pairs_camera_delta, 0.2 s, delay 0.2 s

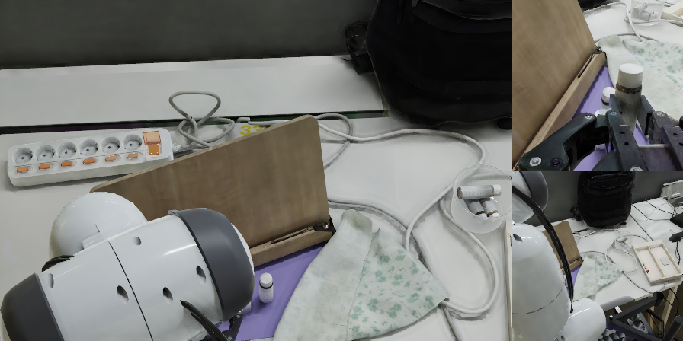R -31 201 1338, 65 -29 70, 68 63 -38, 22. Camera 1365, 0 -55 -83

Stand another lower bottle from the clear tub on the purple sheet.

position x=-41 y=+19 z=+51 rotation rx=+3.4 ry=+4.6 rz=-4.7 grip=-22
